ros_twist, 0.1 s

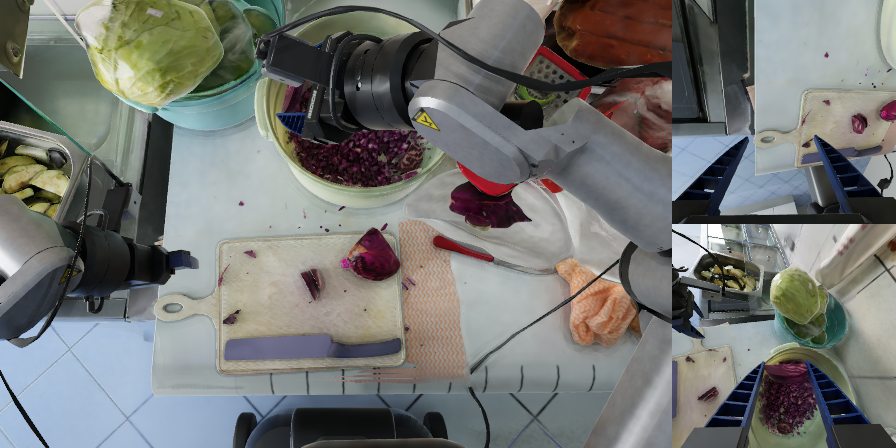R 515 45 304, 36 60 -71, 93 -27 24, 59. L 323 267 87, 6 -23 -97, 9 -97 23, 97. Camera 199 -1 895, 24 -1 -97, -3 -100 0

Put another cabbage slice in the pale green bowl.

right_twist: {linear: {x: -0.001, y: 0.002, z: -0.004}, angular: {x: 0.00, y: 0.00, z: 0.00}}
right_gripper: {position: 0.046}
left_twist: {linear: {x: 0.000, y: 0.000, z: 0.000}, angular: {x: 0.00, y: 0.00, z: 0.00}}
left_gripper: {position: 0.098}
